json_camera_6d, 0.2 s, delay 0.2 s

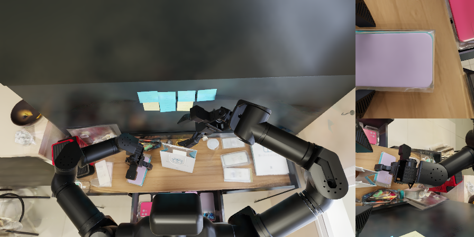R 6 69 925, -69 33 64, -1 -89 45, 87. L -221 287 1259, 1 45 89, -97 -21 12, 98. Camera 1255, -2 -45 -89
{"right": {"position": [0.006, 0.069, 0.925], "rotation": [-0.721, -0.308, -0.621, -0.008, -0.892, 0.452], "gripper": 0.087}, "left": {"position": [-0.221, 0.287, 1.259], "rotation": [-0.239, 0.867, -0.437, -0.971, -0.208, 0.118], "gripper": 0.098}}

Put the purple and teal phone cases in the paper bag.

{"right": {"position": [0.006, 0.068, 0.925], "rotation": [-0.721, -0.309, -0.621, -0.008, -0.891, 0.453], "gripper": 0.088}, "left": {"position": [-0.221, 0.289, 1.260], "rotation": [-0.239, 0.867, -0.438, -0.971, -0.208, 0.118], "gripper": 0.098}}
